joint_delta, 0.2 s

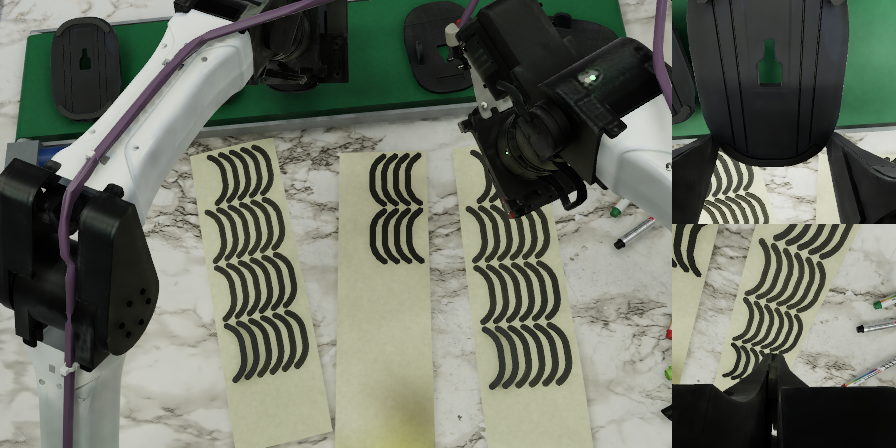R joints 34 105 94 -60 4 7, 325 -94 140, 30 14 -94, 43 -90 1, 0. L joints -21 127 114 -46 -12 -20, 501 141 96, 54 3 -84, 2 -100 -2, 80. Camera 4 0 852, 38 10 -92, 4 -99 -9

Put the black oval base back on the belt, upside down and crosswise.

L499509480570505519490
